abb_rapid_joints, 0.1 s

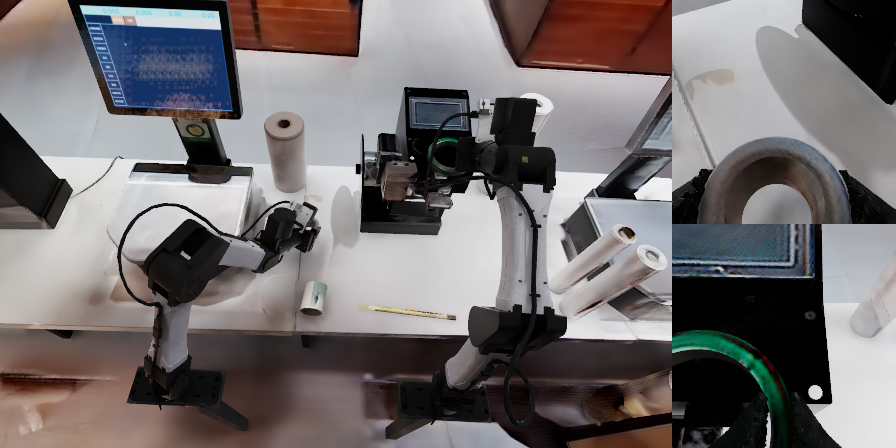R joints -1 96 122 -67 -1 -2, 427 -315 428, 75 0 -66, 1 -100 2, 14. L joints -32 119 57 30 -2 -1, 446 38 82, 74 -43 -53, -50 -87 0, 60. Camera -153 -41 1000, 55 0 -83, 5 -100 3
T_ROB_R: MoveAbsJ [-1.2,96.1,122.4,-67.0,-0.6,-2.1], vmax, fine, tool0;
T_ROB_R: g_MoveTo 13.5;
T_ROB_L: MoveAbsJ [-31.9,118.6,57.0,30.1,-2.2,-0.6], vmax, fine, tool0;
T_ROB_L: g_MoveTo 59.7;

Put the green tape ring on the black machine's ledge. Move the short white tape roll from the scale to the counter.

T_ROB_R: MoveAbsJ [-1.4,95.8,123.8,-66.5,0.0,-0.9], vmax, fine, tool0;
T_ROB_R: g_MoveTo 0.4;
T_ROB_L: MoveAbsJ [-32.0,119.0,57.0,31.2,-0.9,0.7], vmax, fine, tool0;
T_ROB_L: g_MoveTo 40.1;
